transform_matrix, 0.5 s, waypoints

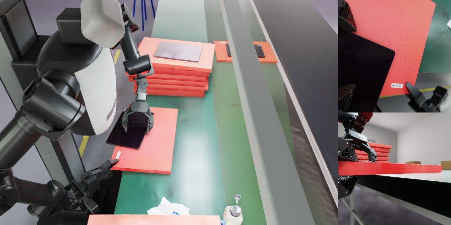R 64 -24 11, 67 74 0, 0 0 -100, 21. L 130 134 30, -8 -67 -74, -98 -9 19, 92. Camera 341 -747 1013, -4 73 -68, 100 6 0
right matrix: 0.744 -0.002 0.668 0.064 -0.668 -0.001 0.744 -0.024 -0.001 -1.000 -0.002 0.011; gripper: 0.021
left matrix: 0.195 -0.978 -0.080 0.130 -0.740 -0.093 -0.666 0.134 0.644 0.188 -0.742 0.030; gripper: 0.092

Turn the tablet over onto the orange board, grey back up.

right matrix: 0.745 -0.002 0.667 0.064 -0.667 -0.002 0.745 -0.024 0.000 -1.000 -0.003 0.011; gripper: 0.000
left matrix: 0.278 -0.959 -0.055 0.113 -0.674 -0.154 -0.722 0.135 0.684 0.238 -0.689 0.073
